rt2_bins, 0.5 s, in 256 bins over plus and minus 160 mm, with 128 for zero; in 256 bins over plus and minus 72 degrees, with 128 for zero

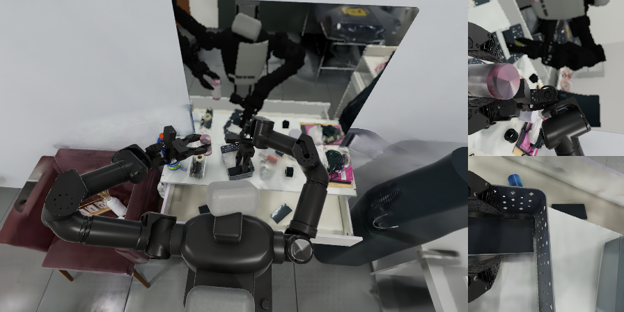R 446 -17 22, -34 24 -91, 91 32 -26, 63. L 441 135 267, 61 -73 -31, -77 -64 0, 46. Camera -194 -28 1129, 55 3 -84, 7 -100 1

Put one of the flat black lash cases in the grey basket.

0 127 118 204 128 128 128 81 128 128 128 128 128 128 160
